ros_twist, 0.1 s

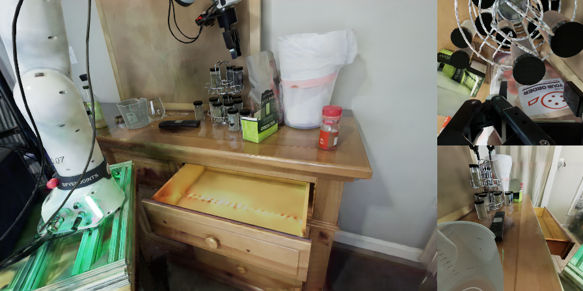R 590 273 278, 19 -9 -98, 60 80 4, 65. Camera 219 -596 352, 25 86 -45, 94 -32 -10

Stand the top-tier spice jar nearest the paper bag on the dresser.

twist: {linear: {x: 0.001, y: -0.002, z: -0.019}, angular: {x: 0.00, y: 0.03, z: 0.00}}
gripper: {position: 0.066}
